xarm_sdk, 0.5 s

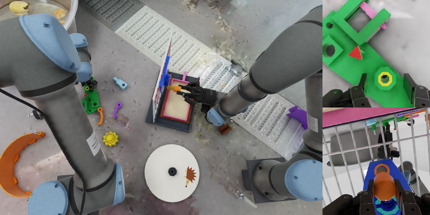R 428 -62 138, 32 95 1, -94 31 18, 31. L 522 408 31, -20 17 -97, 65 76 0, 53. Camera 43 84 973, 34 -6 -94, -8 -100 3
right.set_servo_cartesian([427.7, -62.1, 137.5, 85.3, 79.9, 157.0])
right.set_gripper_position(298)
left.set_servo_cartesian([521.6, 408.5, 31.2, -179.9, -15.0, 139.4])
left.set_gripper_position(512)

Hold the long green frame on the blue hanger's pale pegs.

right.set_servo_cartesian([427.7, -62.1, 137.6, 85.3, 79.8, 156.9])
right.set_gripper_position(4)
left.set_servo_cartesian([519.4, 409.5, 26.5, -179.8, -15.0, 139.4])
left.set_gripper_position(117)
